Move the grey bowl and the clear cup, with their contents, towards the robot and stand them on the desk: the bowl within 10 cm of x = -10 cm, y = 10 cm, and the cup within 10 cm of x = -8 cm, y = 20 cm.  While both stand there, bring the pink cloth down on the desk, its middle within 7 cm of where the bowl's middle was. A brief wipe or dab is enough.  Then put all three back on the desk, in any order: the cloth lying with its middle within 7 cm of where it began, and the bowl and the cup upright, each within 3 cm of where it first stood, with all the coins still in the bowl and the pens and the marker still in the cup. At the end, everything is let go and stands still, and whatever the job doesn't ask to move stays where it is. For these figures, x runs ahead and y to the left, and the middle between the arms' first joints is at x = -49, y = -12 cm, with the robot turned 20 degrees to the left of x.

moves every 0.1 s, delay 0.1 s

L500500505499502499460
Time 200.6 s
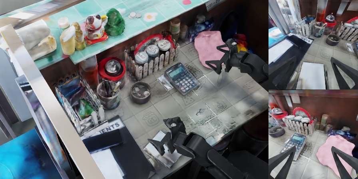C556 R583786490425535556559499580099e683800429 L519791401428540557561498579099e604800321

L500502510497503498460
L498500523494507496460
L498501533491511494471
L495501537490513494487
L496503537489513493500
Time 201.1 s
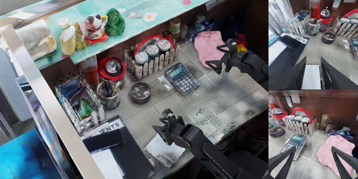C556 R583786490425535556559499580099e683800429 L519791410438550560569500572038e596799327

L495505537488512493500
L496505539489513493500
L496505538489512493500
L496506536488512493500
L497507537489513492500
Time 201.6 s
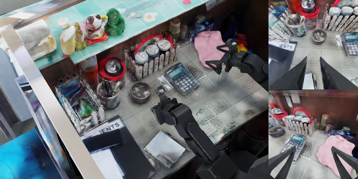C556 R583786490425535556559499580099e683800429 L518791428458568560584504555036e577794340

L497507538489513492500
L498510536488512492500
L501511537489512491500
L503513536494507493500
L502515530497502497500e488487519
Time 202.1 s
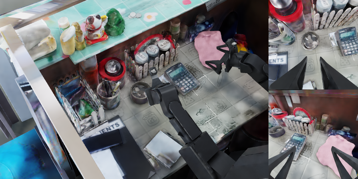C556 R583786490425535556559499580099e683800429 L516792444477581554593502536036e562785353

L505515524498501498500e493491513
L504515517497502498500
L500510514
L502505515
L506505514
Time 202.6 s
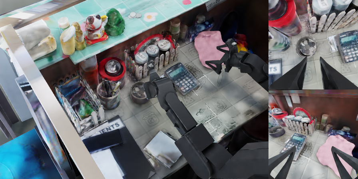C556 R583786490425535556559499580099e683800429 L516796453480583552594501535036e558780359

L505507511
L503507511
L503506511e495494505
L504506511e495494505
L503505506
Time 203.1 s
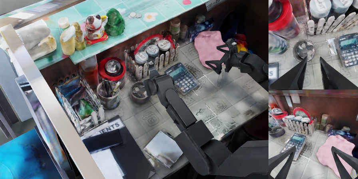C556 R583786490425535556559499580099e683800429 L517797457480583552594501535036e557779362

L500505501
L501504501
L501503501
L501503501
hold
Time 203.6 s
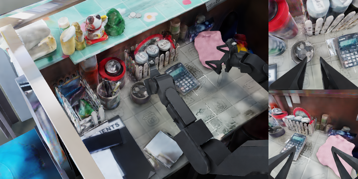C556 R583786490425535556559499580099e683800429 L517799458480583552594501534036e557778362

hold
hold
hold
L499505504
L499511507
L500517510
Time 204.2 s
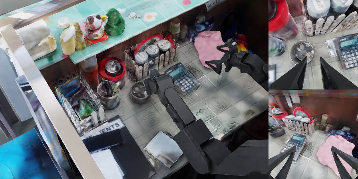C556 R583786490425535556559499580099e683800429 L516800459480583552594501535036e556778363

L502517511
L502515510
L501512508
L501509506
L502508505
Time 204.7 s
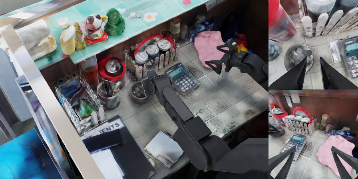C556 R583786490425535556559499580099e683800429 L515806463480583552594500535036e556776365

L502507506
L502507506
L502507506e496495503
L503505505e496495502
L501503502
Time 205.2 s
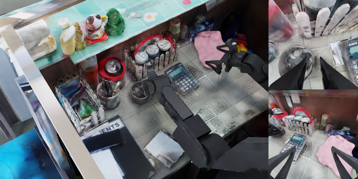C556 R583786490425535556559499580099e683800429 L516809465480583552594501534036e556775367

L498501499
L499501499
hold
hold
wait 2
L500500499500500500464
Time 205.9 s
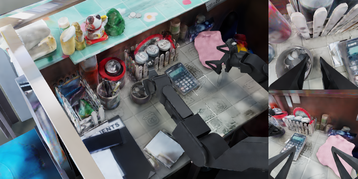C556 R583786490425535556559499580099e683800429 L516810466481583552594501534036e555775367

L500500499500500500464
L500500499500500500478
L500501499500500500492
L500501499500500500492
L500501499500500500493
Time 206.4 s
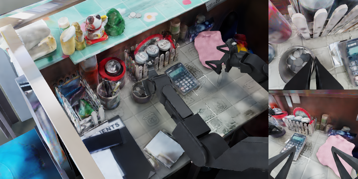C556 R583786490425535556559499580099e683800429 L516810466480583552594501534009e555775367

L501494497
L503488495
L512480490
L521475486502500502493
L518475491504500503493
L521479493505500503493
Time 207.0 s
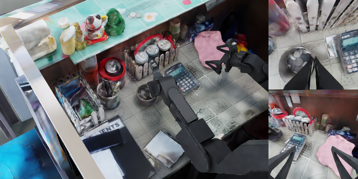C556 R583786490425535556559499580099e683800429 L522807460482585549594500534008e558779363

L525484490504500502493
L528486489504501503493
L529490486502501503493e512513482
L531490485502500502493e511512481
L528488487503501503493
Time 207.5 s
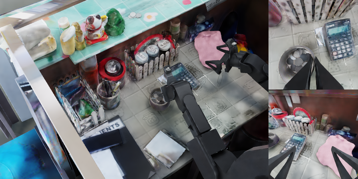C556 R583786490425535556559499580099e683800429 L536806453482585550594499535008e566787356

L530487489503501503493
L529489489502501503493
L527489491503501502493
L518490494503501502493
L511494497503500502493
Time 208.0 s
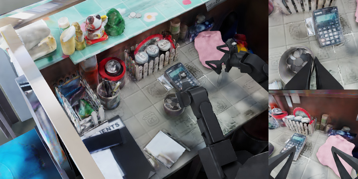C556 R583786490425535556559499580099e683800429 L550806447482585550594499534008e573792349

L508498497502500502493e500501492
L508501497e499501492
L507501496
L504498498
L502497500503500502493
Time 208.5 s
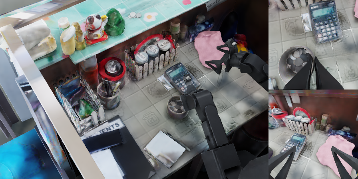C556 R583786490425535556559499580099e683800429 L554808445482585550594500534008e575793346

L499498501503500502493
L499501500
L499503500
L499503499e494498497
L499502499e493497498
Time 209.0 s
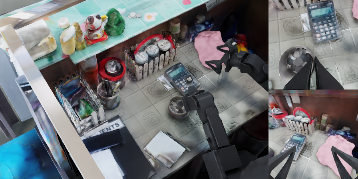C556 R583786490425535556559499580099e683800429 L555809445481583553594499534008e575793345

L498501498
L497501498
L497501498
L497500498
L497500498
L497501498
L498501499
hold
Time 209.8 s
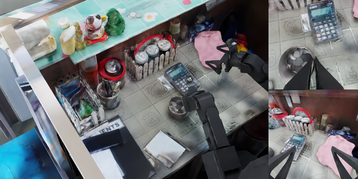C556 R583786490425535556559499580099e683800429 L555809445480583553594501534008e574793344

hold
hold
L500500500499500500526
L500500499499500500526
L500500500500500500521
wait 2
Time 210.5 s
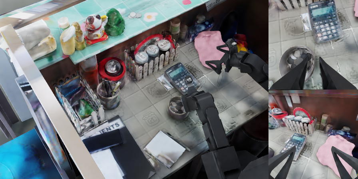C556 R583786490425535556559499580099e683800429 L554810445480583552594501534032e574793344

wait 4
L503492497
L505485492
L499472487502499500500
L492464483502497501500
L487464482502496501500
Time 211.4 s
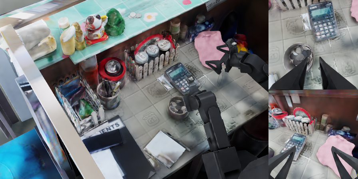C556 R583786490425535556559499580099e683800429 L555805441481584550594500535032e573792343

R501501502499501499500 L476471489503495502500e479490494
R501502504498501498500 L465477495503494502500e473486497
R501502506498502498500 L457482495500493503500
R501500506 L473491497500495500500
R502504510497503498500 L472494497500494499500
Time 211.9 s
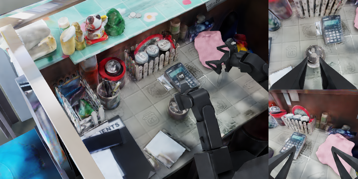C556 R583787490426538556560500580099e682800430 L543794438475583550590501543032e564788342

R504508514495504495500 L466493495499493499500e478485499
R504508518494505495500 L456489495499492500500e471480499
R502504513496503497500 L465490495499495503500
R502506513495503496500 L473495497499495500500
R504509515494504494500 L470496496499494498500
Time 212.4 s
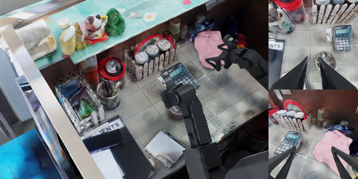C556 R585790495432547556564501577099e679800432 L529790437471583547586501551032e555781343

R505508520494506494500 L460491496499492499500e478481501
R504505515496504496500 L467488496500493501500e478481499
R505507516496504496500 L467491494499494502500
R507509518495505494500 L470496497499495499500
R507509521494506493500 L463495496498493499500
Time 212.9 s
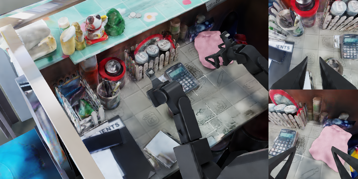C556 R587794500440559555569503572099e676799435 L515787436468584543581501559032e548775344

R504505516497504495500 L469490496500494500500e482481500
R505506516497504495500 L468490496500494500500e482480499
R507509518494504493500 L464496494498494501500
R507509522494505493500 L460497497499492500500
R505504519497504496500 L472497498499494499500
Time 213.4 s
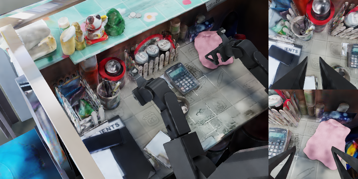C556 R589798506450570552574503567099e672798440 L500784436464585539574501567032e541767346

R506507515496504495500 L472498500500496499500e487482504
R507510516494505493500 L468500503e486479506
R507508522494506493500 L458500499498497501500
R505504518497505496500 L468502495498496500500
R506506516497504496500 L473506497
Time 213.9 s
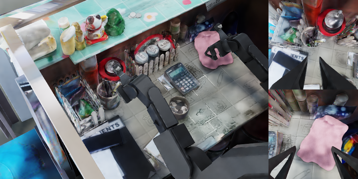C556 R591802512460578548579503562099e667797445 L485782438462584538571501570032e536759350

R506508513496503495500 L476507502
R506506515496504495500 L475506502
R506503514497504496500 L480502505
R505503511498503497500 L487503508
R505503510499502497500 L494504509
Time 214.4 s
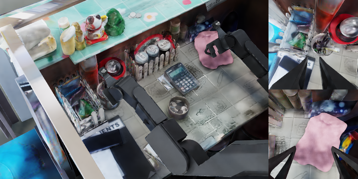C556 R592804516467583544581502558099e665795449 L472784437460585535569503572032e533753353

R504502509499502498500 L496504508
R504501509499502498500 L496502508
R504500509499502498500 L496500508
R504500509 L497500509
R504500509500502498500 L498501509
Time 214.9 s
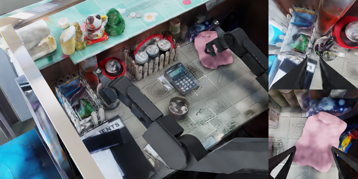C556 R593806517470585542582501557099e664794450 L467786437461585535569502572032e532750356

R504501507499502498500 L499502509
R503500506 L502501508
R503499506 L504500507
R504499506 L505499508
R504499506 L505499508
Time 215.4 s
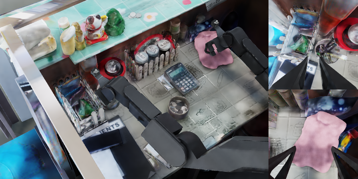C556 R593806518471586542583500556099e663794451 L466786438461585535569502572032e531748357

R502499504 L505499508
L505499508
L504499507
L502499504
hold
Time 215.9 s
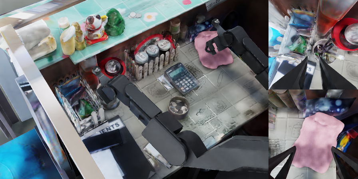C556 R594806519472586542583500555099e664794452 L467786439462585536570501572032e532748358

hold
hold
R500501501500501500500 L501500500500498500500
R500502501500502500500 L501500500500495500500
R500504501500504500500 L505500501500490501500
R499506500500506500500 L508501503501485501500
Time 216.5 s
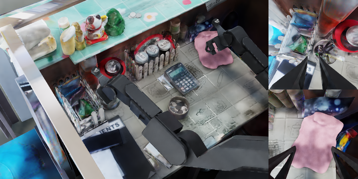C556 R595806520474586543585499553099e663794452 L466786439459585534565501576032e532748359

R498508499499508501500 L512501507502485501500
R495511496499509501500 L514505506501485500500
R495512496499509501500 L511504503501485500500
R495512497498509501500 L508502502501484501500
R496511497498508501500 L507503502501483501500
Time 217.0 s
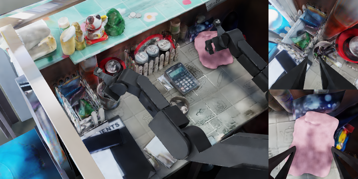C556 R596809522482586548592498539099e660794449 L469786439449583521540502592032e536751366

R495510497498505501500 L508505502501483500500
R495512495 L505507500501483499500
R496515496 L502507498501483500500
R497515495 L496509498500490500500
R497514494 L494513501500497499500
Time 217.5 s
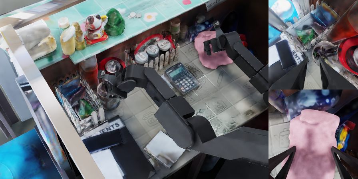C556 R596813524485586550595498533099e657794448 L471788440444582508514500599032e540752375

R497511493 L492517496
R497511492 L494517495500497498500
R497511492 L497512497
R498511492 L498508500
R498512491 L497506500
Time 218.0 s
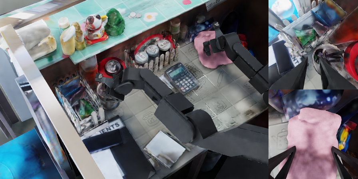C556 R595815524484585550595498532099e657794448 L468794440443582506512501599032e541750378

R498512491 L497507499
R498513491 L497508499
R498513491 L498508498
R498513490 L499505498
R499512490 L500502499
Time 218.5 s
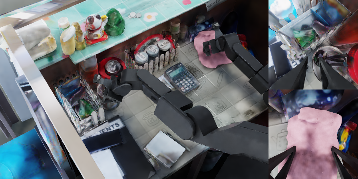C556 R595815525484585551595498532099e657795448 L466796440443582506512501599032e541748380

R499512490497500500500
R499512490
R499512490
R500511491
R501510493
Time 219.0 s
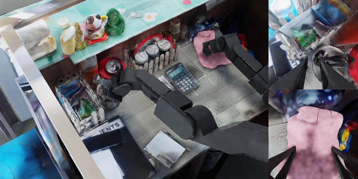C556 R595816524484585551595499532099e656795447 L466796440444582506512501599032e541747380

R501510493
R501510493
R501510493
R501509494
R501509494
R501509494
R501509494
R501509494
R501509494
R501509494
R501509494498500499460 L500500500500500500468
R501509494498500499460 L500500500500500500468
R501510494498499499460 L500500500500500500481
R501510494498499499460 L500500500500500500494
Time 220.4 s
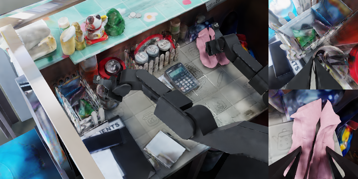C556 R594816524483585551595500532059e656795447 L466796440444583506511501599006e541747380

R502510494497500499460 L500500500500500500495
R502509494497500499462 L500500500500500500495
R502510494498500498478
R503510495498500498485
R503509495498500498486
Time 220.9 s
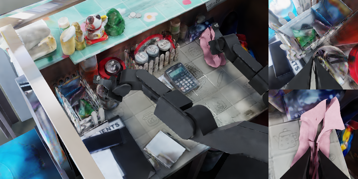C556 R594816523483585550595500532014e657795446 L466796440444583506511501599006e541748380

R503509495498500498486
R503504495499497499490 L501500498
R504499494501495500490 L503499495
R507486494505491502490 L505497490
R511473497508487503490 L505495487
R511462500512486504490 L501489482499501503495
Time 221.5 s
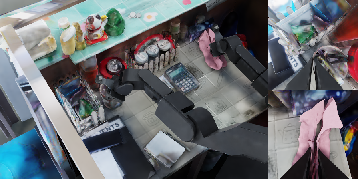C556 R594816519476584548591503542014e660796445 L470796441447584507512499599006e542750379

R509450505515486505490 L499482482499500503495
R501445497513485506490 L500479484499500504495
R497445490510485504490 L502477487500501505495
R497458492508490503490 L501480491501501505495
R494463488506492501490 L504486488500501505495
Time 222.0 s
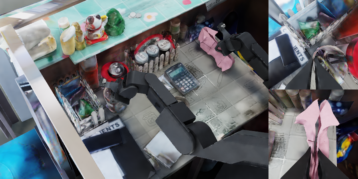C556 R596803514460579547578502563014e672796446 L475793434449586506511500599006e541757370

R492467479503490499490 L507488486500501505495
R488464473504487500490 L510489485501501505495
R492469486505492502490 L504490489500501504495
R492472486504493502490 L505490489500501504495
R489474478502490500490e500494515 L510490486500501504495
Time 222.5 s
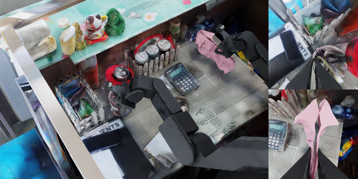C556 R592796503456581538568502574014e672796448 L480793429448585506511500599006e542762363

R484469471503488500490e497493518 L513491483501501504495
R482471473504489499490 L513491482500501504495
R479472476504490500490 L513491483500501504495
R480475476506488497490e508449586 L514491484500501504495
R488478487507491498490e502460561 L508492489500501504495e493496481
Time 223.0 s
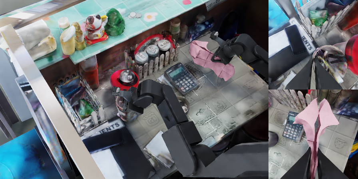C556 R585792487455586525556505583014e673790460 L488792423448585505511500599006e542766355

R483480487507490499490 L509493489500502504495e491494480
R475485480502490501490 L512494484499502503495
R470486475502487500490 L514492483500502504495
R467487481502488501490e471480520 L517498482499501503495
R464490483503486502490e471480518 L520504480
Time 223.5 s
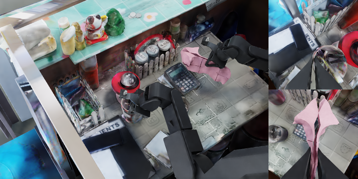C556 R575789477455587519541502591013e668778477 L494789418446584507511499599006e540765348

R465490488504487502490 L518502481e488487477
R465491488503488502490 L512501483499502503495
R462491486501487502490 L507501486498503503495
R462491487502487502490e468476514 L507500491
R476490496503493502490e480475517 L505502492
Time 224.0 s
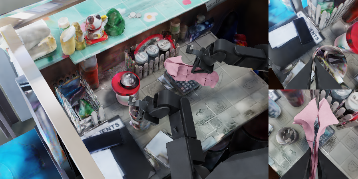C556 R558789468451587507519503598013e655773480 L501791413446584507511499599006e538763342

R481490499505494501490 L503507490
R482492499503493502490 L501509491
R479493498502493501490 L502509491
R479489495502494502490e481479510 L502508492e499499493
R482489495502495503490e484478511 L501505493e498497494
